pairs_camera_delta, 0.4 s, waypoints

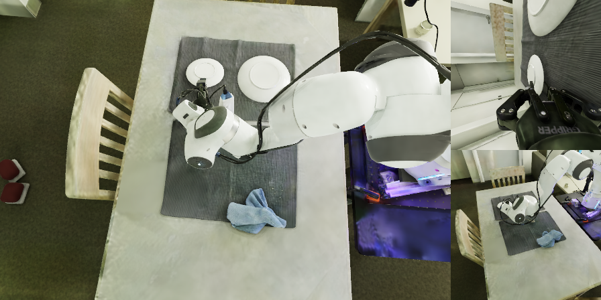R -77 -230 896, -2 -78 63, 1 63 78, 30. Camera 838, 0 -28 -96

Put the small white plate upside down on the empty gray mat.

position x=+1 y=+36 z=-38 rotation rx=-4.2 ry=+0.4 rz=+0.3 grip=+17
